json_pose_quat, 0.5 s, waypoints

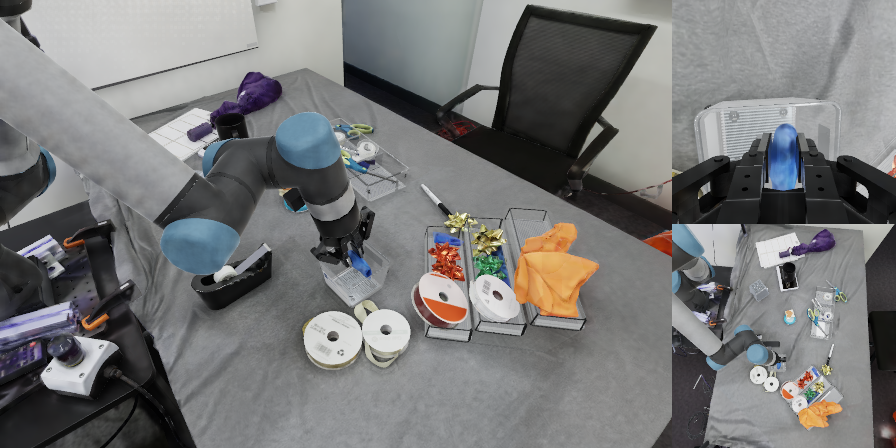R 569 -327 77, 26 2 -97, 97 4 26, 18. Camera 286 -715 599, 40 62 -68, 82 -57 -4
{"arm": {"position": [0.569, -0.327, 0.077], "rotation": [0.087, 0.685, 0.716, 0.097], "gripper": 0.018}}

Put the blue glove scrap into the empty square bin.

{"arm": {"position": [0.574, -0.324, 0.056], "rotation": [0.088, 0.685, 0.717, 0.095], "gripper": 0.031}}
